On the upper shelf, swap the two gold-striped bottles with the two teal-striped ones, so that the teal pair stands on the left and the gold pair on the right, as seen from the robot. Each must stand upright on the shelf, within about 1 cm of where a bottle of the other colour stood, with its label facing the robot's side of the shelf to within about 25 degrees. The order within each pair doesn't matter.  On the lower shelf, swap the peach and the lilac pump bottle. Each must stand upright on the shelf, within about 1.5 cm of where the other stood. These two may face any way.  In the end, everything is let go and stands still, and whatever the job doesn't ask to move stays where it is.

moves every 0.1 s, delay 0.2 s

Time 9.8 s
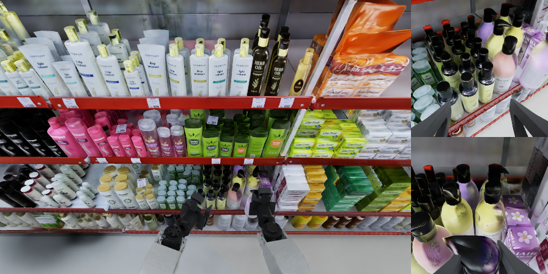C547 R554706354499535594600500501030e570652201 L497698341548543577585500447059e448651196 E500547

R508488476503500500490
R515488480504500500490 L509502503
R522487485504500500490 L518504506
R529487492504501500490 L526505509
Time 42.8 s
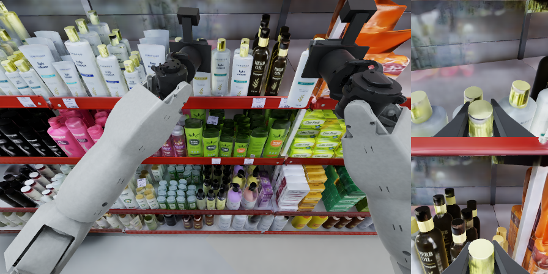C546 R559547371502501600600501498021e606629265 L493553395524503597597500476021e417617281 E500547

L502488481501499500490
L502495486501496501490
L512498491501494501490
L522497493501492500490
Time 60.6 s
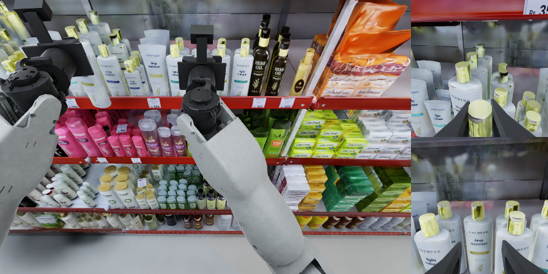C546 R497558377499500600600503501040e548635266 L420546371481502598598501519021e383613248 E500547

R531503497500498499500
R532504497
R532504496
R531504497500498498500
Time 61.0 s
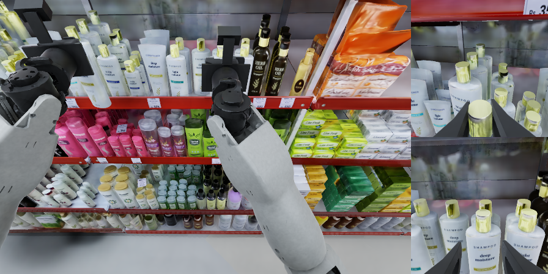C546 R509558376497500600600503503040e557638264 L420546371481502598598501519021e383613248 E500547

R527504498500497498500
R521503499
R514502505
R507502509
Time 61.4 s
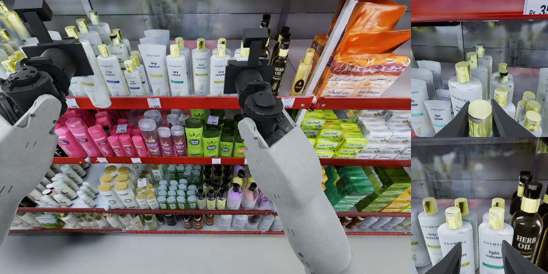C546 R522559375496500600600501504040e566639263 L420546371481502598598501519021e383613248 E500547

R507501510
R506501507
R504500508e512495508
R500500508e512494509
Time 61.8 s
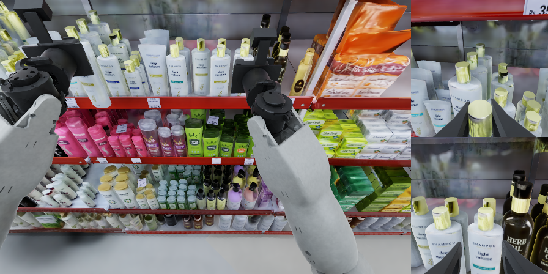C546 R523559377495501600600501505040e569638264 L420546371481502598598501519021e383613248 E500547

R501500509
R501500509
R501500509
R501500507
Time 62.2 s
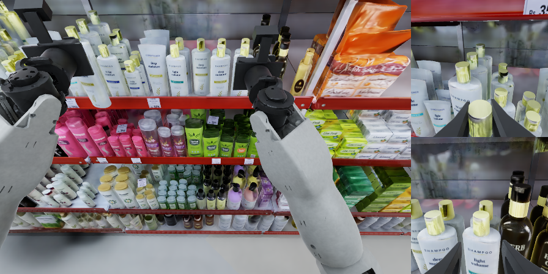C546 R523559380494501600600502506040e572637266 L420546371481502598598501519021e383613248 E500547

R500499504
Re506497504
Re506497503
hold
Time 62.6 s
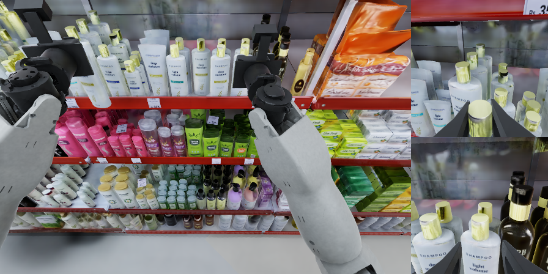C546 R523559381494501600600502506040e572636267 L420546371481502598598501519021e383613248 E500547

hold
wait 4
R499500507
R498500515
R498499522
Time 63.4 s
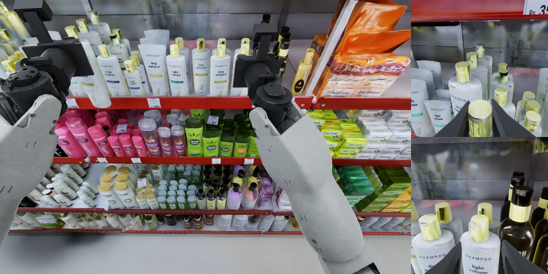C546 R523559382494500600600501506040e573635269 L420546371481502598598501519021e383613248 E500547

R497498523
R497498520
R497498517
R497498510e505492510
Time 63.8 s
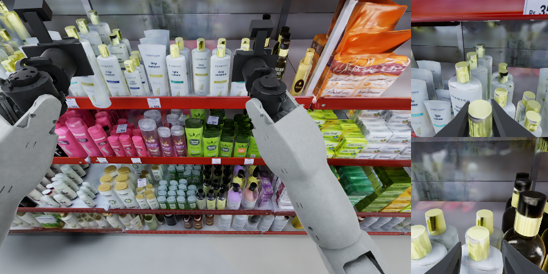C546 R523560391495501600600501505040e574633272 L420546371481502598598501519021e383613248 E500547

R498498505e507494507
R499498501500499500470
R501498500500500500470
R501499500500500500482
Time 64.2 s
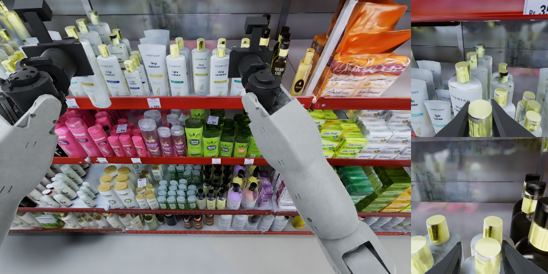C546 R521560393493501600600501507029e574631275 L420546371481502598598501519021e383613248 E500547

R500499500500500500489
R500499500500500500489
R500499500500500500489
R500489499
R499479499
R500468498
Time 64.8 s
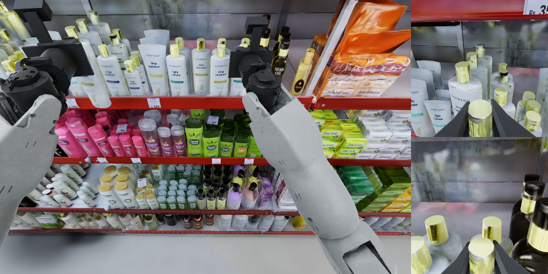C546 R521560394493502600600501507022e574630276 L420546371481502598598501519021e383613248 E500547

R499461496
R498468487
R499478480
R498490473e501505494
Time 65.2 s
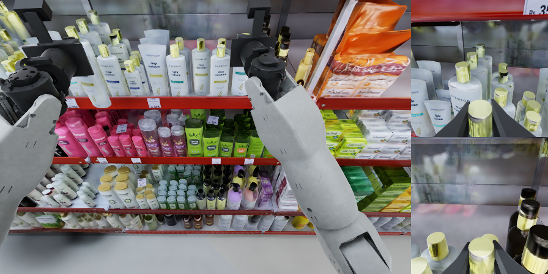C546 R522549393494503600600500506021e572628279 L420546371481502598598501519021e383613248 E500547

R499498470e501509489
R497500470
R494500470
R484500478
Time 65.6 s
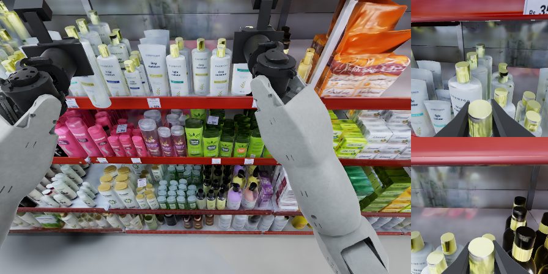C546 R522546383494502600600501506021e570629278 L420546371481502598598501519021e383613248 E500547

R475499483501498501490
R469497491
R470497496e474500499
R470497499500499501490e473498500
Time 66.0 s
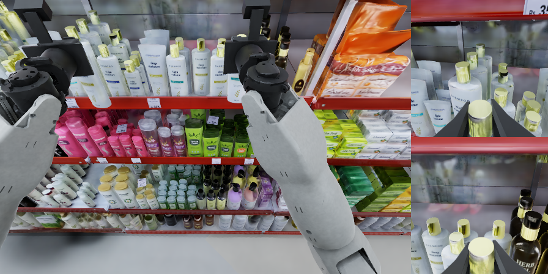C546 R513548376493502600600500507021e565631275 L420546371481502598598501519021e383613248 E500547

R469496499500498501490
R470496500501498501490
R471496500
R471495502501498501490
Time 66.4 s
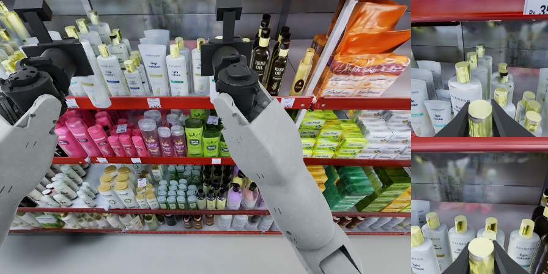C546 R501548376491503600600500509021e557630276 L420546371481502598598501519021e383613248 E500547

R471495505
R478495514e484491507
R484495521
R492496526
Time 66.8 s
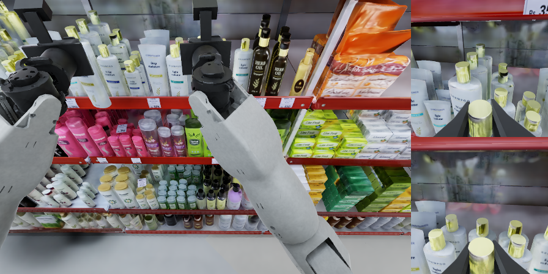C546 R491548379489503599599500511021e552627278 L420546371481502598598501519021e383613248 E500547

R500494529
R503496528
R501497524
R500499514
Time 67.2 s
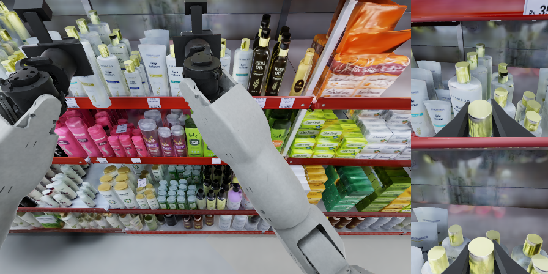C546 R489548390489503599599501511021e550624282 L420546371481502598598501519021e383613248 E500547

R501505507e510498504
R501508502e512502500
R503510503
R502508502
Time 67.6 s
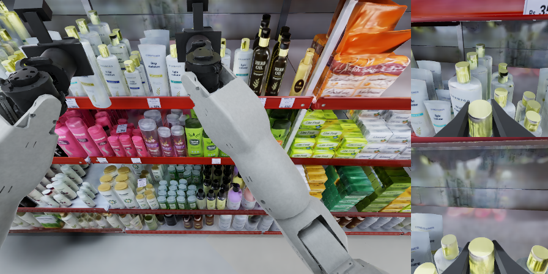C546 R489550394489502599599501511021e552622284 L420546371481502598598501519021e383613248 E500547

R500507500
R500506500
R501506500
R500507499
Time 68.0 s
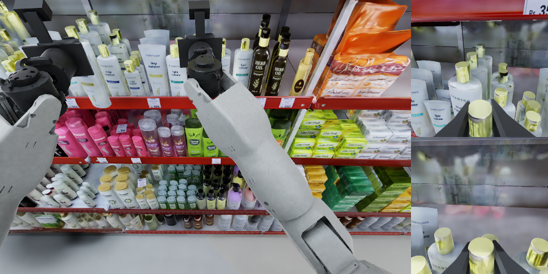C546 R490553394490502599599501510021e554623283 L420546371481502598598501519021e383613248 E500547

R500508499
R500506499
R500502500
hold
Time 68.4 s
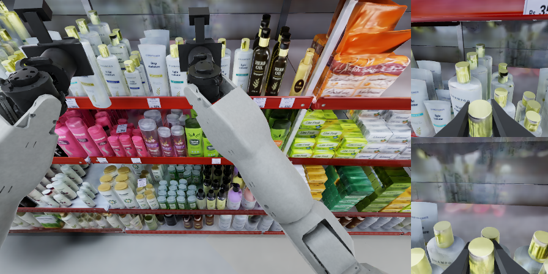C546 R490556394490503599599501510021e555624282 L420546371481502598598501519021e383613248 E500547

R499498499
R499498499
R500498499
R499498499
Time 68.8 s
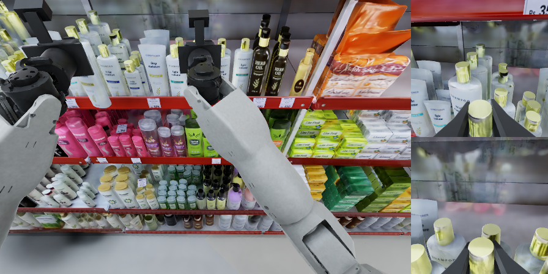C546 R490557394490502599599501510021e555625282 L420546371481502598598501519021e383613248 E500547

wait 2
R503504499501500502490
R506508498501500504490
R505508498
R503509500
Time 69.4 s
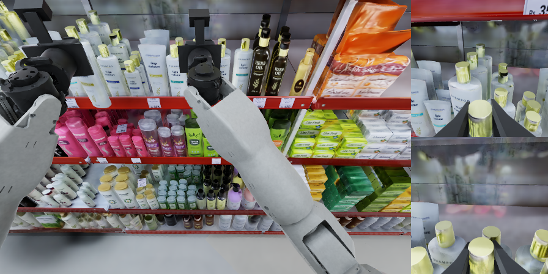C546 R490556394489500599599503511021e555625281 L420546371481502598598501519021e383613248 E500547

R502504500499500500516
R501498500500500500516
R500499500500500500513
R500501501
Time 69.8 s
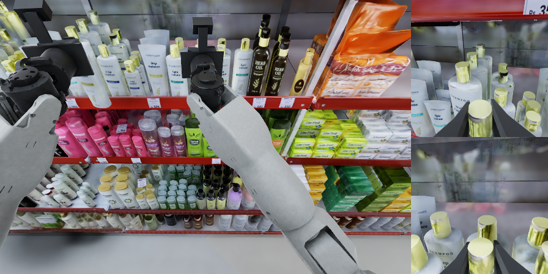C546 R491559393489500599599504511035e556627279 L420546371481502598598501519021e383613248 E500547

R500502501
R500502501
hold
R501500491 L510500501
R502500481 L519500501
R503499473 L529499502
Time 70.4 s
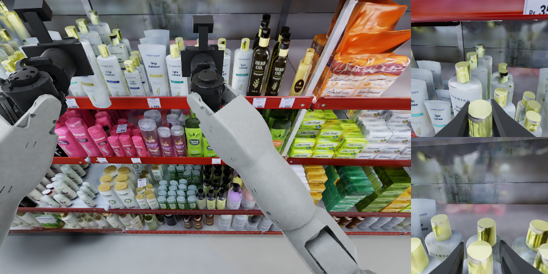C546 R491558393489500599599504511035e556628279 L420546371480502598598502519021e384613249 E500547

R505504471 L533499502
R507505470 L533498502e529515524
R508504470e499516478 L532497502e532516524
R516504476e503515479 L532497502
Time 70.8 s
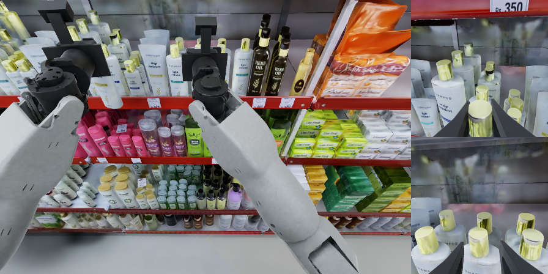C546 R493557382489499599599505511035e557631274 L431547372481502598598503519021e390616254 E500547

R521505481 L534499502
R528504488 L533498502
R531504493 L532497502e538515521
R532504495 L532497502e543517520
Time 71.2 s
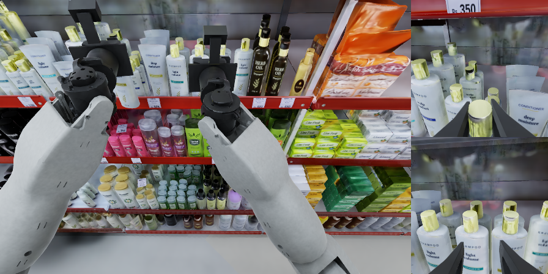C546 R500557374489499599599505511035e560635268 L443547373481502598598502519021e401621262 E500547

R530505495 L535500503
R530504495e516507488 L537502503
R531504495e517507488 L534500503e551516515
R530505494 L531498503e554516513
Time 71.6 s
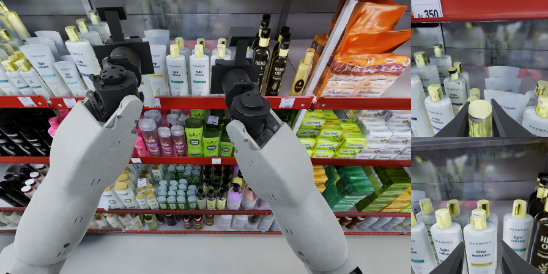C546 R512557372489499599599505511035e568638265 L456547373481501598598503518021e415626268 E500547

R530504494 L537500503499501499490e553513512
R529505495 L539501503
R531504495 L536500503
R530504495 L533499503e547507506
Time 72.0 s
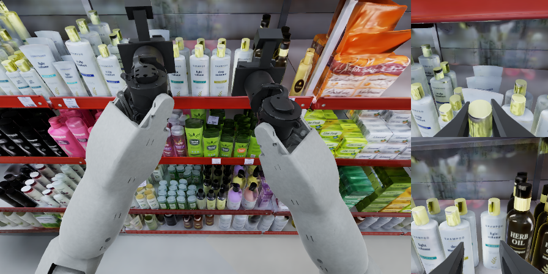C546 R524557370490499599599505510035e575639261 L467546374480501598598503519021e432631271 E500547

R530504494e534499492 L531499503e550508504
R530504494e538497492 L537501502
R532503495 L540504502
R533502496 L536502502
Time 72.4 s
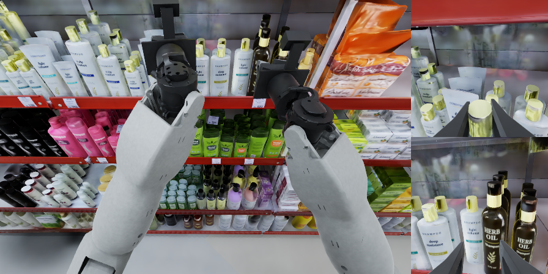C546 R534558368488500599599505512035e585639258 L478546374479501598598503520021e446632273 E500547

R530503495 L531498502
R529504494e540493488 L531497503e537499503
R530504494e545490488 L536498502
R533503495 L539500502
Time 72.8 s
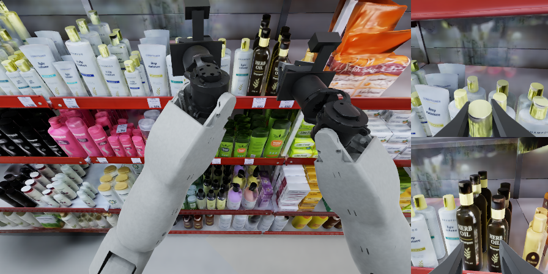C546 R547558366489500599599505511035e597638254 L489546375478501598598503521021e456633274 E500547

R535502495 L537500502
R529504494e536490483 L533498502e543499495
R527505494e539487482 L534498501e547499492
R531504495 L539501501
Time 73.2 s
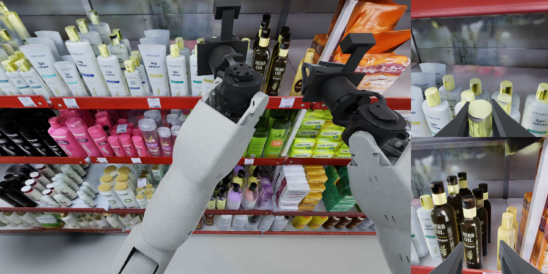C546 R560558365490499599599505510035e611635249 L501546376479500598598504521021e469632274 E500547

R534502495 L539503501
R529504494 L536501504e536495494
R527505494e533485478 L531498506e538493494
R525506496e533484480 L528499514
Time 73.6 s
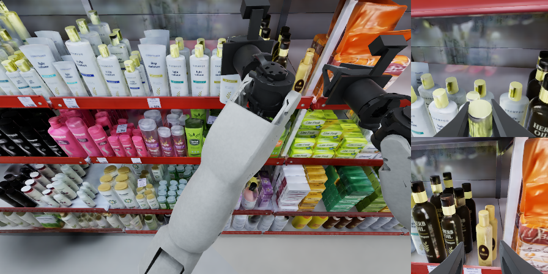C546 R573557363490499600599504510035e623630242 L514547377480501598598504520021e482631272 E500547

R524504496 L525500521
R515502498 L513497526
R503505499 L505497529e508487513
R497505500e509493497 L502498528e507488511
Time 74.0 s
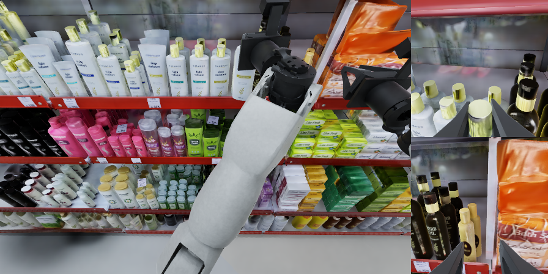C546 R582557361491499600600504509035e631626236 L522547384481502598598503519021e490628273 E500547

R499503500e511492498 L504500524
L508499513
L507504506
L505509502
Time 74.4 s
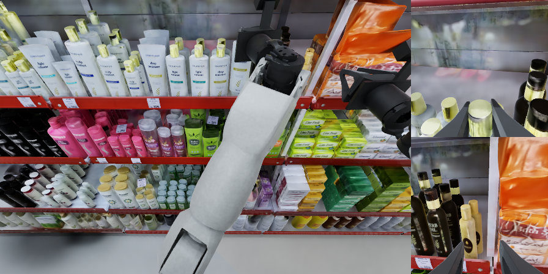C546 R580559361489500599599504511035e634625235 L521548394480502598598503520021e490625276 E500547

L504513502
Re508493499 L504511501
Re509492499 L504510500
L504509499
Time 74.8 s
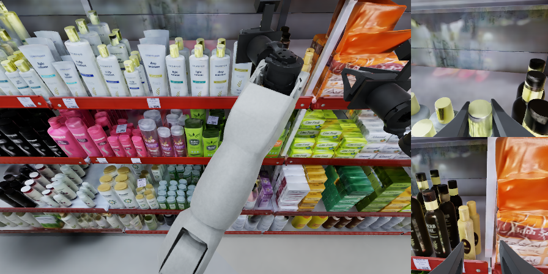C546 R581559361490500600599505510035e634624235 L521551394480502598598502520021e490625276 E500547

L505507499
L505508499
L504508499
L504507499
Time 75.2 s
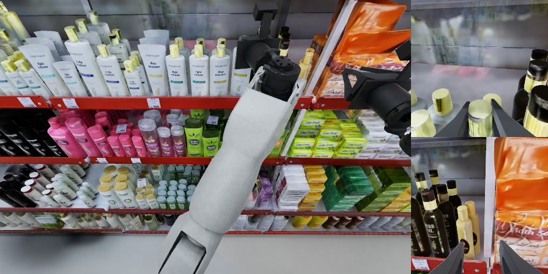C546 R581559361490500600599504510035e636623235 L522554394480502598598502520021e489627275 E500547

L504504499
Re504496499 L504501499
Re504496500 L505499499
L504500499
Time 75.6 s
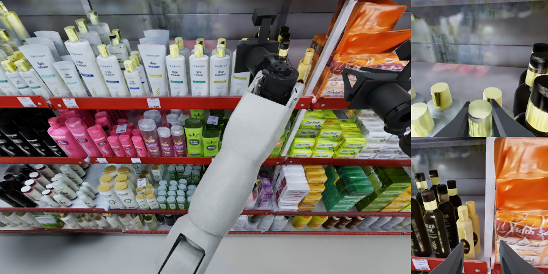C546 R581559361490500599599505510035e636623235 L521556394480502598598502520021e489628274 E500547

L504500499
L502500500
hold
hold
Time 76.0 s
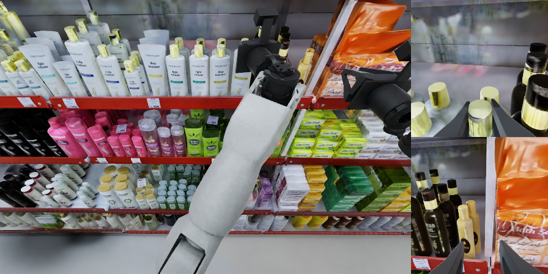C546 R580559361490500599599504510035e637622235 L522556394480502598598502520021e489628274 E500547

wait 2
L498504498500499501490
L496509497500499502490
L497509498
L496507499
L497503500500500500516
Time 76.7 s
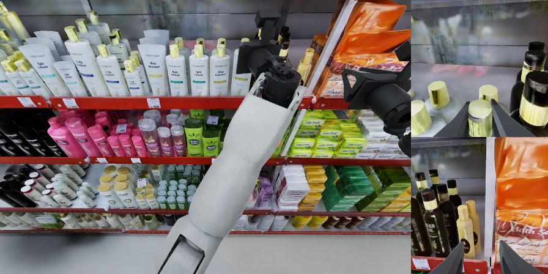C546 R581559361490500599599504510035e637622235 L522558394480501598598504520021e488628273 E500547

L499501500499500500516
L499502500499500501512
L499503501
L499502500
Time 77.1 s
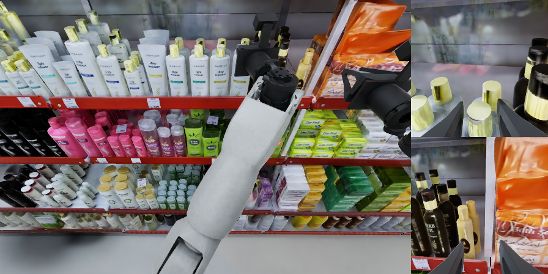C546 R581559361490500599599504510035e637622235 L522558393480501598598504520035e487629273 E500547

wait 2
L502501491
L504500482
L507500474
L507503471
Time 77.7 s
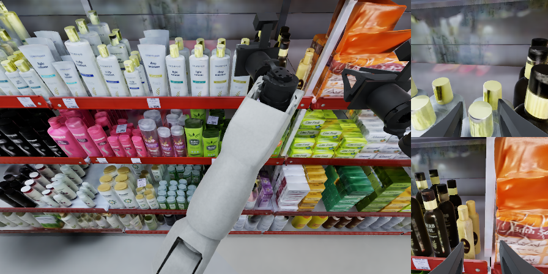C546 R581559361490500599599504510035e637622235 L522557391481500598598504519035e487630271 E500547

L503502470
L501500470e512510476
L493499472500503498500e503512477
L489501474499506497500
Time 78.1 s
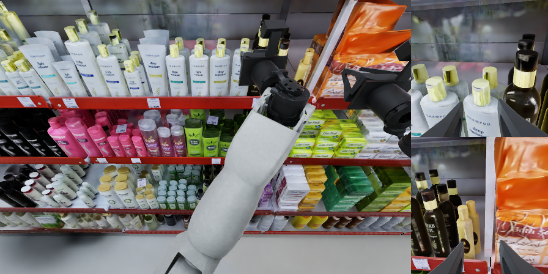C546 R581559361490500599599504510035e637622235 L523557379479499598598506521035e487634265 E500547

L480501479500507498500
L473502483500506500500
L471503485500506500500
L475502485500505499500
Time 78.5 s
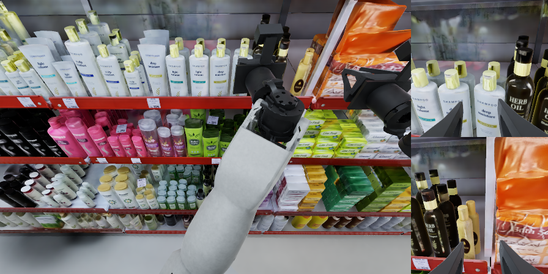C546 R581559361490500599599504510035e637622235 L518556370489500599599502511035e484638259 E500547

L484502490500503499500
L487502491499503500500
L488501491499504500500
L486501491500503500500
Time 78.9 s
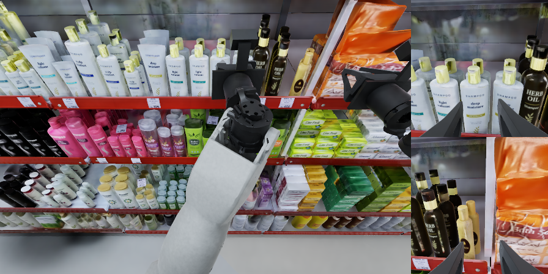C546 R581559361490500599599504510035e637622235 L511556366495500600600501505035e475642256 E500547

L486501493500502500500
L495502496e484501501
L495501497499502499500e485501502
L492501497
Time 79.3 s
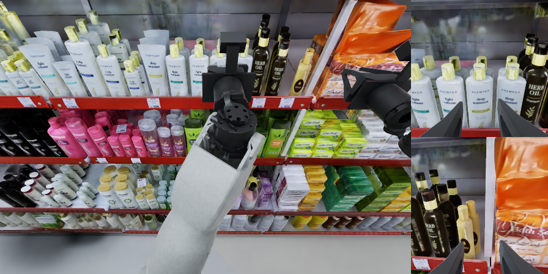C546 R581559361490500599599504510035e637622235 L507556363500501600600501500035e470643255 E500547

L492498495501501500500
L493499496500502500500
L493501496
L494501497
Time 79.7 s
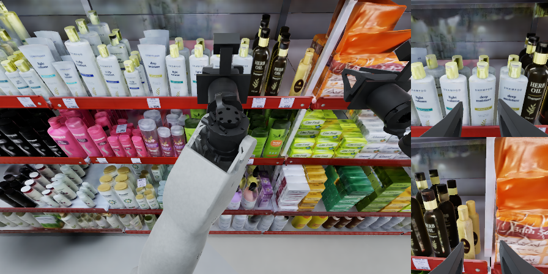C546 R581559361490500599599504510035e637622235 L504556362501500600600501499035e466643256 E500547

L497501498
hold
hold
hold
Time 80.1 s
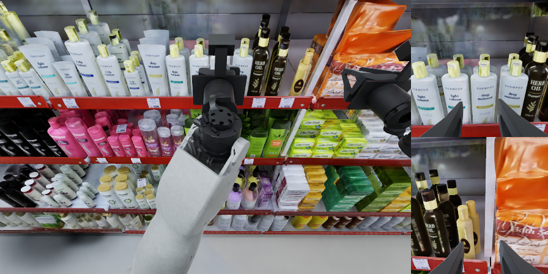C546 R581559361490500599599504510035e637622235 L503556361502500600600501498035e464643255 E500547

hold
hold
hold
hold
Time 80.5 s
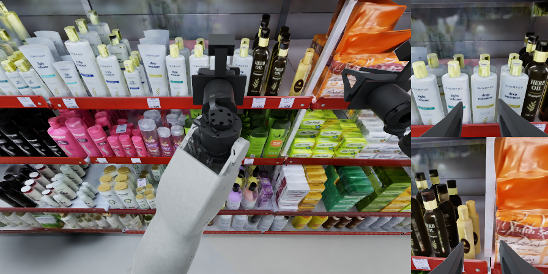C546 R581559361490500599599504510035e637622235 L503556361502501600600501498035e464643255 E500547

hold
hold
hold
hold
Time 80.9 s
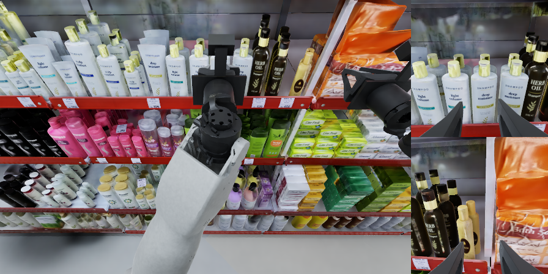C546 R581559361490500599599504510035e637622235 L503556361502501600600501498035e464643255 E500547

hold
hold
